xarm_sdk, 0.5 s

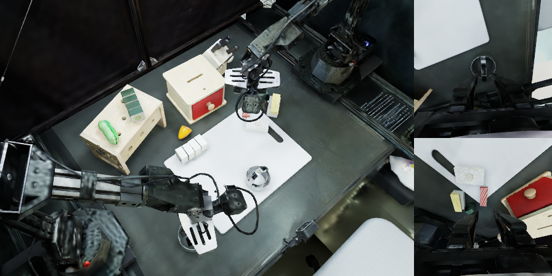R 75 -147 94, 14 -14 -98, 70 72 0, 34. L -140 238 79, 0 0 -100, -95 32 1, 32. Camera -305 331 833, 39 -33 -86, -63 -77 0
right.set_servo_cartesian([75.5, -147.2, 94.2, -179.9, 11.4, 135.9])
right.set_gripper_position(479)
left.set_servo_cartesian([-139.8, 238.3, 79.5, 179.7, 0.2, -108.5])
left.set_gripper_position(452)

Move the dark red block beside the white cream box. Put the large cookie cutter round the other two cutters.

right.set_servo_cartesian([70.2, -152.1, 36.0, -179.8, 23.6, 134.0])
right.set_gripper_position(494)
